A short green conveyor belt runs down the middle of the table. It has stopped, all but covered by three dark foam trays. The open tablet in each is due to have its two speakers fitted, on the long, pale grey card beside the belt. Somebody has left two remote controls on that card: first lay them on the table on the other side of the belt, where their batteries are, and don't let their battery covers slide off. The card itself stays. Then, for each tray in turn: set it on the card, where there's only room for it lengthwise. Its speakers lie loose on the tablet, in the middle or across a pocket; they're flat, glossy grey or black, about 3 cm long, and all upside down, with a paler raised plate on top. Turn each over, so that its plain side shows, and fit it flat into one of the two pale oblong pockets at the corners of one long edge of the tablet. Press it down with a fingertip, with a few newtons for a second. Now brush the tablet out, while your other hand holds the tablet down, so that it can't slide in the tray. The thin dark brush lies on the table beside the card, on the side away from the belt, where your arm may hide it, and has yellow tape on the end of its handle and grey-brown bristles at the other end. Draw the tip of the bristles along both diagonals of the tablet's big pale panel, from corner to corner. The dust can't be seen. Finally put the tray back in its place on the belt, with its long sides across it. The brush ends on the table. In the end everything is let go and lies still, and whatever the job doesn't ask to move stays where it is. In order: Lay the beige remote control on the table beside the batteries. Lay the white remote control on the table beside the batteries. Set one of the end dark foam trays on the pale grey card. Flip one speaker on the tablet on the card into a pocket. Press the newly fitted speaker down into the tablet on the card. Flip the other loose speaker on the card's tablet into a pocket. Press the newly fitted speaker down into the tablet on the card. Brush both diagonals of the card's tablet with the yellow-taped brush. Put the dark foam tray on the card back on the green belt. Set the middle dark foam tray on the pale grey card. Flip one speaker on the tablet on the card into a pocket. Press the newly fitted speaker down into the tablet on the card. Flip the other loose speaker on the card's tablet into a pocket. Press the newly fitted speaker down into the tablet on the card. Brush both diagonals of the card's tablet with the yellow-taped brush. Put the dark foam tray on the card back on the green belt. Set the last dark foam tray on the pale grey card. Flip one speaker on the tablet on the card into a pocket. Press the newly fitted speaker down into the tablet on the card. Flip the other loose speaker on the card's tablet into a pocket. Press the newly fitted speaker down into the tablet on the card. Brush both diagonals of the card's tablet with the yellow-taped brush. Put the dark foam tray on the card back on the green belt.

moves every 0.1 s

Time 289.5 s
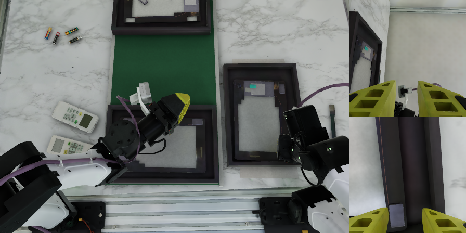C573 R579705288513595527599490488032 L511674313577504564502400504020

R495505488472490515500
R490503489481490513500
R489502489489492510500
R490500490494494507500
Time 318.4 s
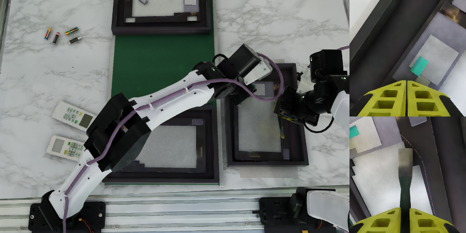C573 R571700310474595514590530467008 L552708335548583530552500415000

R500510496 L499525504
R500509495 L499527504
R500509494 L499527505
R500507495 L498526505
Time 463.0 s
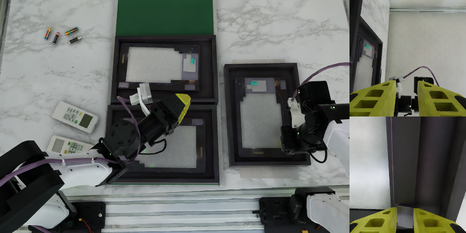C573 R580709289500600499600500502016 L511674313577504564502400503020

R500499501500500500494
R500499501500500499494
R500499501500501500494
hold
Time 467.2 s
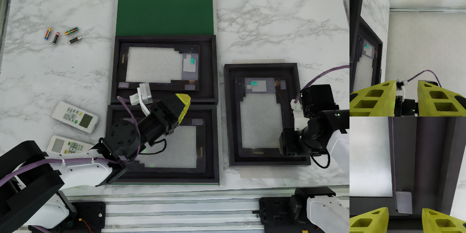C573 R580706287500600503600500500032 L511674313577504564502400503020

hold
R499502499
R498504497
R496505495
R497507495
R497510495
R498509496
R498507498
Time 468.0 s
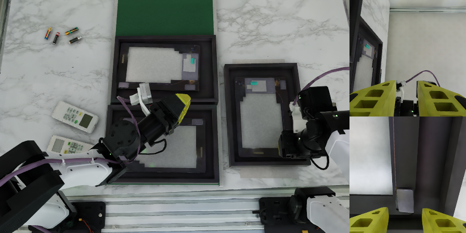C573 R579707286500600501600500501032 L511674313577504564502400503020

R498505500
R498505500
R499505500
R499505500
R499504501
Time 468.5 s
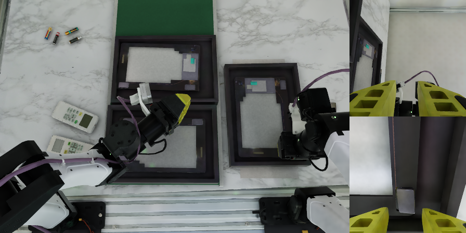C573 R579708285500600501600500500032 L511674313577504564502400503020

R499502503
R500500503
hold
hold
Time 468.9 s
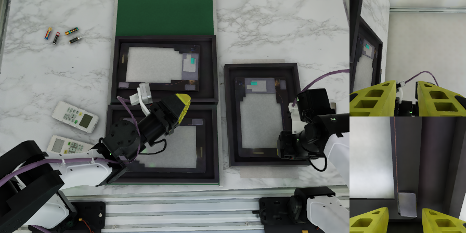C573 R579708286500600503600500500032 L511674313577504564502400503020

hold
R499500499
R497501499
R496501500
R495501500
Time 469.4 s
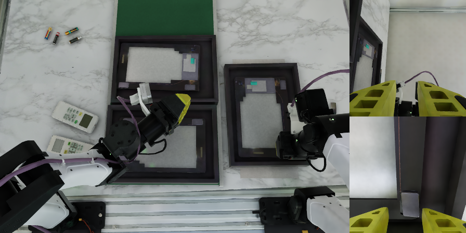C573 R578708286500600503600500500032 L511674313577504564502400503020

R495500500
R495500500
R497500500
hold
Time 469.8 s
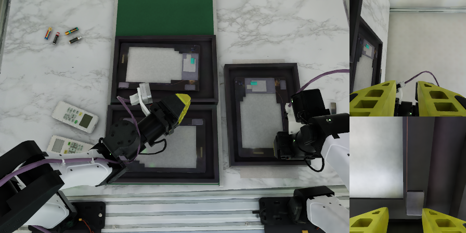C573 R576708286500600503600500500032 L511674313577504564502400503020

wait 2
R501497501
R503494500
R507492502
R510491504
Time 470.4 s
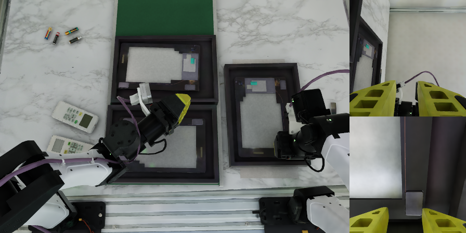C573 R577708286500600504600500498032 L511674313577504564502400503020

R508491504
R505492503499497500500
R502494500499496500500
R502494499498497500500
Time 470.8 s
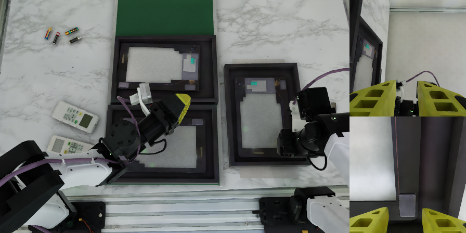C573 R578707287500600505600500498032 L511674313577504564502400503020

R502495499498497500500
R502495499
R502496499
R501498498
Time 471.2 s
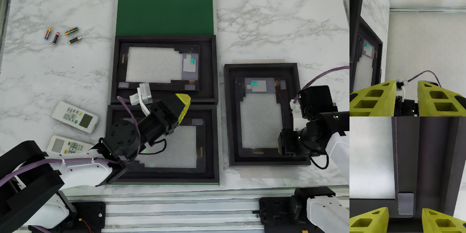C573 R579706287500600505600500500032 L511674313577504564502400503020

R501499498
R500500498
hold
hold
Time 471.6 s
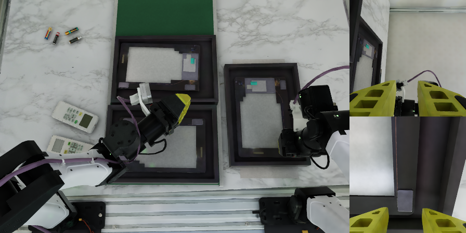C573 R579706287500600503600500501032 L511674313577504564502400503020

hold
hold
R500500501500501500468
R500500501500501500468
R500500501500501500486
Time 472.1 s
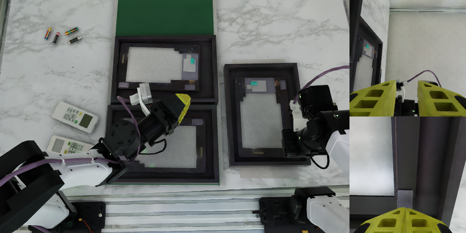C573 R579706287500600503600500501000 L511674313577504564502400503020

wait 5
R500503501
R500505502
R500507503
R500509504
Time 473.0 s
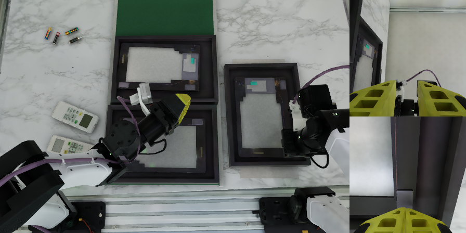C573 R579707286500600501600500501000 L511674313577504564502400503020

R500510505
R500512504
R500511502
R500510500
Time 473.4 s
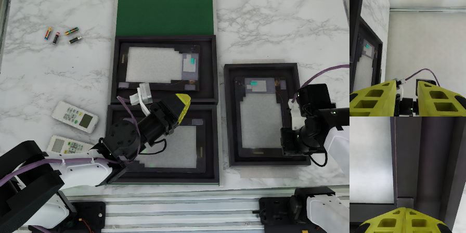C573 R579708288500600502600500501000 L511674313577504564502400503020

R500508499
R500508499
R500506499
R500503500
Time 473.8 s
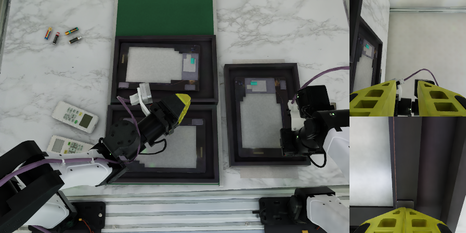C573 R579709288500600503600500501000 L511674313577504564502400503020

R500503499
R500502499
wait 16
R500498499
R500494499
R500487499
R500479500
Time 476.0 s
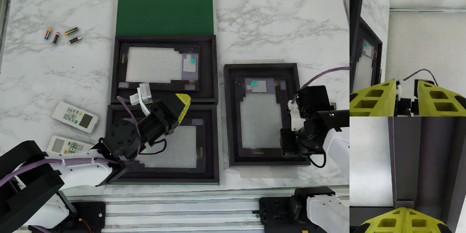C573 R579709288500600503600500500000 L511674313577504564502400503020

R503463501503500500528
R506450503505500500528
R526455511518501499519
R544468516527501498500
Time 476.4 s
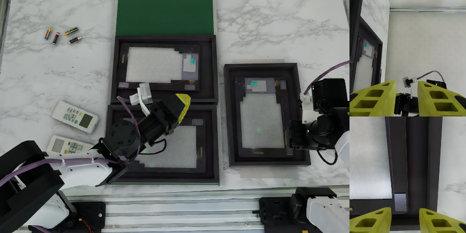C573 R584698291500599515600501493027 L511674313577504564502400503020

R557480520535500497500
R557486529540495495500
R556486540544491493500
R556482548548489490500
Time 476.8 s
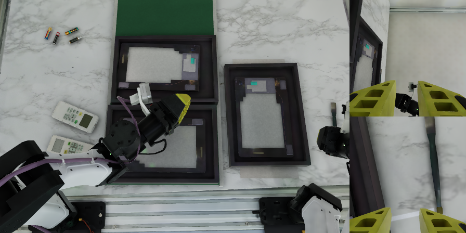C573 R604699294505589545598505479027 L511674313577504564502400503020

R543489546542487489500
R530498542535486488500
R515503534524486489500
R511502526518489489500
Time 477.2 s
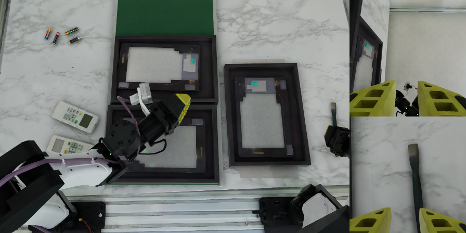C573 R611706301503576565598509485027 L511674313577504564502400503020

R511490521514492488500
R511484518512494489500
R509483514509495491500
R506486511507495493500
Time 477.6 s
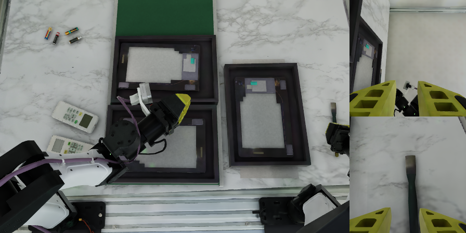C573 R613706304506571570599505487027 L511674313577504564502400503020

R504488509506496494500
R504489508505496495500
R503491506504497496500
R502493504503497497500
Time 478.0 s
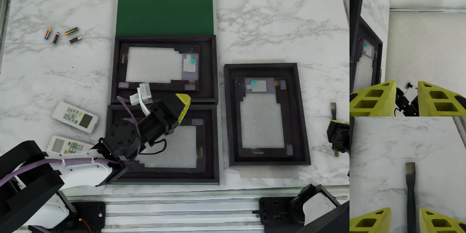C573 R613705305506569572599502490027 L511674313577504564502400503020

R502494503502499498500
R502496502
R502496502
R502497501
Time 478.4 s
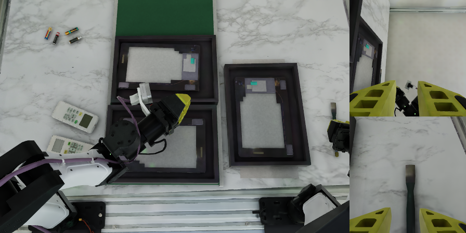C573 R613704306506568573600501491027 L511674313577504564502400503020

R501497501
R501497501
R501497501
R501498501
R502498501
R502499500
R502499500
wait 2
R502506503
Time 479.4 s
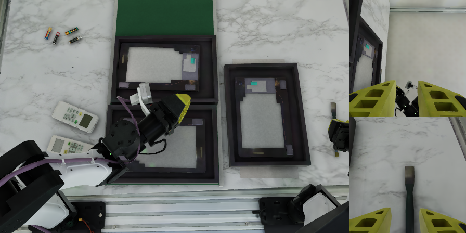C573 R614703306506568574600501491027 L511674313577504564502400503020

R504513505
R504513504
R503518503
R501518502
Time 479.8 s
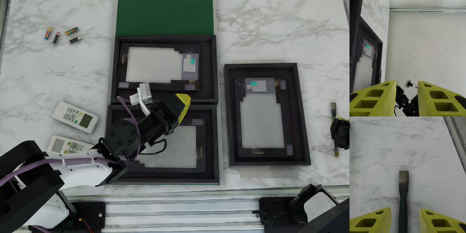C573 R616705308507566575600499491027 L511674313577504564502400503020

R499522501
R496520498498500502500
R495519497
R494519496
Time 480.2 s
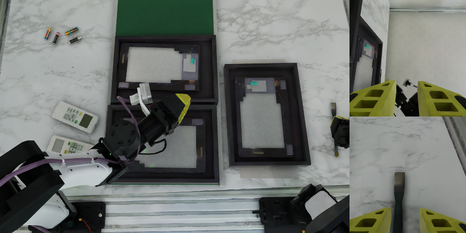C573 R618707310508565575600498491027 L511674313577504564502400503020

R493521495497500502500
R492522494497500503500
R492522494497500502500
R492521493497500503500
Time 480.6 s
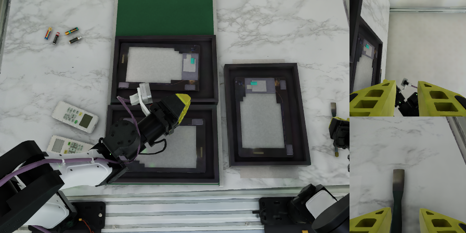C573 R617710310508566575600499491027 L511674313577504564502400503020

R492517493497500503500
R493514494497500502500
R492513494497500502500
R492514493497500503500
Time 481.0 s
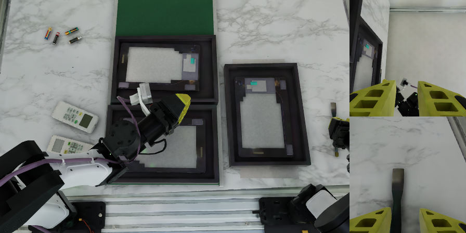C573 R618710310508565575600498491027 L511674313577504564502400503020

R491514493497500503500
R492513494497500503500
R496508496
R499503499
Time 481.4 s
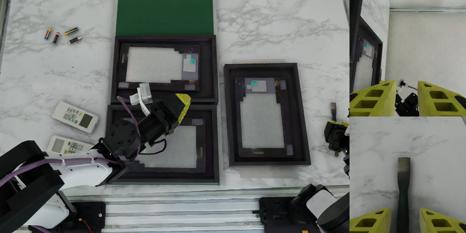C573 R616713308506567574600501491027 L511674313577504564502400503020

hold
hold
hold
hold
R499501500499500500473 L509503494505506508480
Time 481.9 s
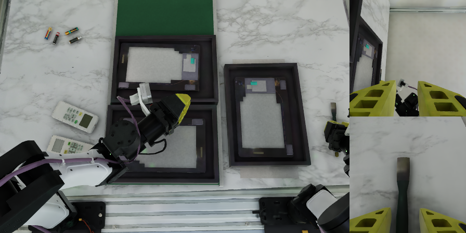C573 R616713308506567574600500491019 L511674313577504564503400502013

R499501500499500500473 L518507489510511517480
R500500499500500500490 L528511484515516525494
R500500499500501500493 L534512481519520530500
R500500499500501500493 L538514476520523533500
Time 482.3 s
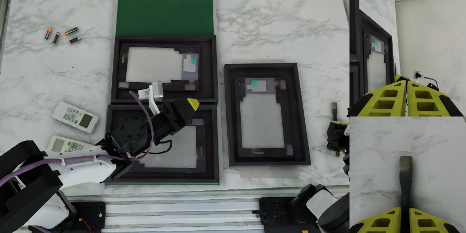C573 R615714308506568573600500491008 L518677311582513555523403489000

R501500499500501500493 L537516474521524535500
R501484500 L535518473521524536500
R501470500 L533520472521524537500
R498447501499499500493 L531522472521524537500
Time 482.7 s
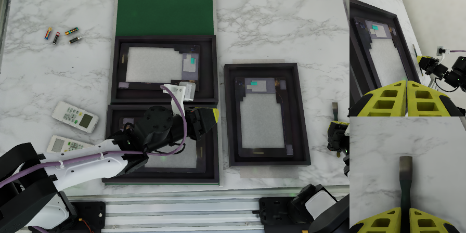C573 R615709308508567574600499491008 L530679305586530541546420462000

R497431503498497501493 L530526473520524538500
R475439504489489503493 L528531474520524539500
R452457503480480506493 L526537475519523541500
R433483501472473507493 L523539475519522542500
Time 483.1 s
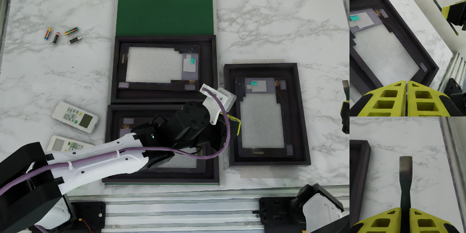C573 R610687315500569573600496504008 L542681298582549529555446436000

R430498497468471506493 L520537477520521541500
R432508494466470504493 L518536479521520541500
R436507494467470502493 L515536480521520541500
R440501496469469500493 L509541484519517538500
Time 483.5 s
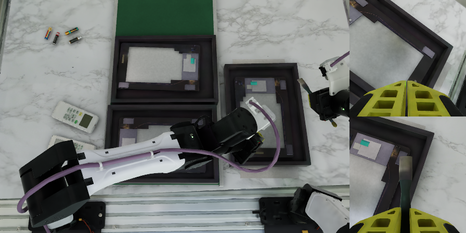C573 R587687318476586545592506538008 L554686292569568525551479417000

R442497498471469499493 L502546487516514533500
R442496498471468499493 L492548493511509525500
R442496496471468499493 L488543497506505518500
R453506491474473499493 L489528500504502511500
